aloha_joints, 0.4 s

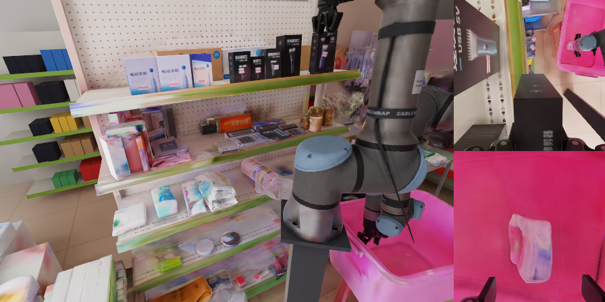R joints -38 -171 -107 1 92 -163, 365 -38 -736, -10 -7 -99, -57 82 0, 85. L joints -81 -98 -64 -108 90 -294, 547 247 141, 0 0 -100, -84 -54 0, 39. Camera -504 397 146, 88 22 -43, 23 -97 -5
[-1.420, -1.710, -1.116, -1.884, 1.572, -5.140, 0.45, -0.666, -2.993, -1.863, 0.022, 1.600, -2.852, 0.97]

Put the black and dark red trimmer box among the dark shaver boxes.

[-1.402, -1.773, -1.038, -1.909, 1.579, -5.121, 0.00, -0.666, -2.995, -1.861, 0.023, 1.600, -2.850, 0.97]
